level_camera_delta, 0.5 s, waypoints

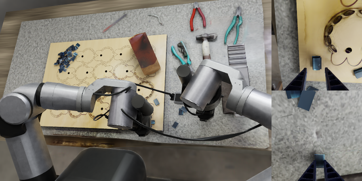R 37 847 186, 0 100 0, 20 0 98, 14. L -178 823 141, 0 100 0, 0 0 100, 30. Camera 870, -26 92 30, 96 27 0

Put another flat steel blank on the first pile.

R423447513501543500486 L400454522501512500499
